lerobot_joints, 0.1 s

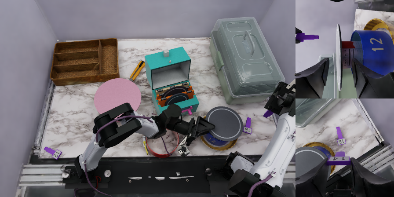R joints -36 57 74 -67 -1 -2, 183 -428 261, 53 -36 -77, -55 -84 1, 37. L joints -63 122 59 55 50 91, 151 -214 114, -39 -92 -10, -5 13 -99, 41. Camera -156 38 956, 48 0 -88, -1 -100 -1
{"right_j1.pos": -35.9, "right_j2.pos": 56.8, "right_j3.pos": 74.0, "right_j4.pos": -67.1, "right_j5.pos": -1.2, "right_j6.pos": -1.8, "right_grip.pos": 46, "left_j1.pos": -63.0, "left_j2.pos": 122.5, "left_j3.pos": 58.6, "left_j4.pos": 55.0, "left_j5.pos": 49.6, "left_j6.pos": 91.5, "left_grip.pos": 49}

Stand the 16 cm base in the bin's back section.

{"right_j1.pos": -35.9, "right_j2.pos": 56.8, "right_j3.pos": 74.0, "right_j4.pos": -67.1, "right_j5.pos": -1.2, "right_j6.pos": -1.8, "right_grip.pos": 0, "left_j1.pos": -63.0, "left_j2.pos": 122.5, "left_j3.pos": 58.6, "left_j4.pos": 55.0, "left_j5.pos": 49.6, "left_j6.pos": 91.4, "left_grip.pos": 0}
